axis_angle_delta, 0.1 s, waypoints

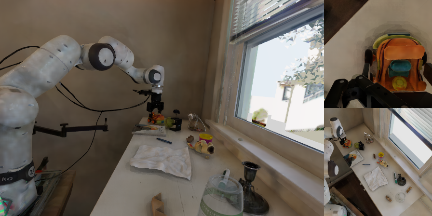R 589 460 39, 0 0 -100, 85 52 0, 83. Camera 303 -588 253, 30 94 -14, 95 -29 9

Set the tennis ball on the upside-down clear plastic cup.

position: 0.1 0.1 0.4; rotation: 0.76 -0.65 0.00 0.3; gripper: 8.3
